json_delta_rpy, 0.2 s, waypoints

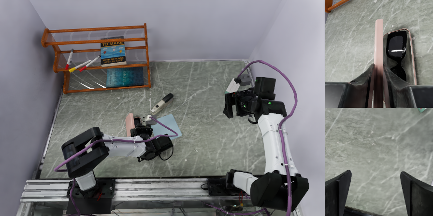R 294 -318 208, 62 18 -76, 27 -96 -1, 79. L 252 127 81, 87 37 -33, 16 -84 -52, 15. Camera -135 4 952, 50 -1 -86, -1 -100 1

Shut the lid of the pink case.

{"left": {"position": {"x": -4.5, "y": 1.0, "z": -9.5}, "rotation": {"roll": 9.7, "pitch": 3.8, "yaw": 1.4}, "grip": 0.00}}
